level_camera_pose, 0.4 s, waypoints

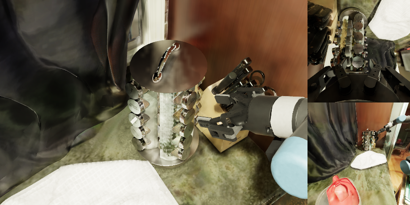R 121 581 439, -68 53 51, -60 0 -80, 66. Camera 890, -1 78 62, 100 1 0
R530645360432553551440500420066

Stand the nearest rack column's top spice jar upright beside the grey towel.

R520648369432553551439499420067
